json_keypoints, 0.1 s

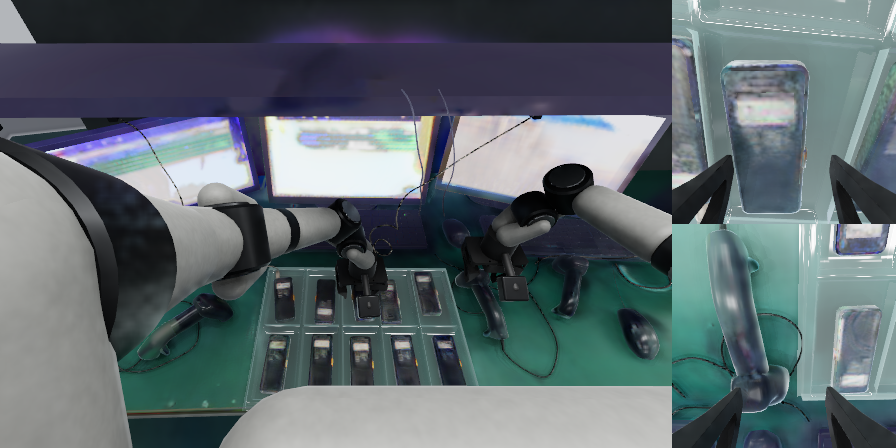R 466 -243 124, 0 0 -100, 1 100 0, 52. L 486 4 31, 1 1 -100, -9 100 1, 61. Base. Camera 63 61 695, 70 0 -72, 0 -100 0
{"right": {"points": [465.3, -243.2, 244.2, 465.3, -278.8, 124.1, 465.8, -206.6, 124.4]}, "left": {"points": [485.4, 2.6, 151.2, 482.7, 44.7, 31.8, 490.0, -36.1, 30.7]}, "base": [0.0, 0.0, 0.000]}

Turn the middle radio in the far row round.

{"right": {"points": [465.3, -243.0, 244.3, 465.4, -278.6, 124.2, 466.0, -206.5, 124.4]}, "left": {"points": [485.5, -0.2, 149.0, 483.1, 42.1, 29.3, 490.3, -40.2, 28.7]}}
